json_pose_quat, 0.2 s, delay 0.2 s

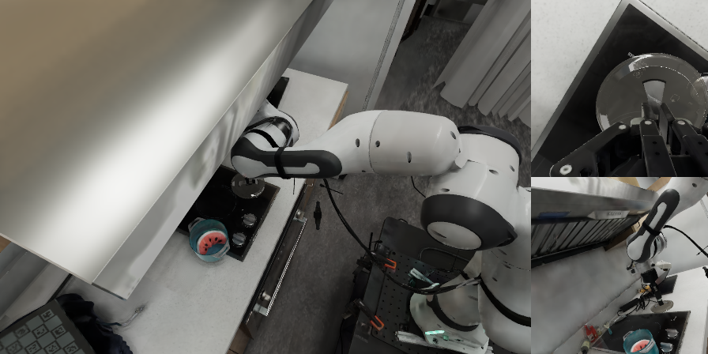R 679 -79 302, 3 3 -100, -57 82 1, 11. Camera 410 357 1065, 24 -51 -83, -90 -43 0
{"arm": {"position": [0.679, -0.079, 0.302], "rotation": [0.018, -0.298, 0.954, 0.011], "gripper": 0.011}}

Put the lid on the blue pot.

{"arm": {"position": [0.685, -0.031, 0.325], "rotation": [0.000, -0.205, 0.979, -0.001], "gripper": 0.000}}
